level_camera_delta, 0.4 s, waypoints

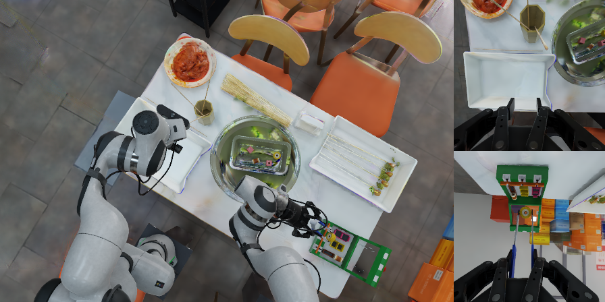R 335 1226 -115, 84 28 -46, 46 5 89, 40. L -220 1197 191, -1 100 -1, 86 0 -52, 45. Camera 1475, 0 99 14, 100 0 0

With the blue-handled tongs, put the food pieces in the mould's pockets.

R542569453491498469498 L500500500500500500500
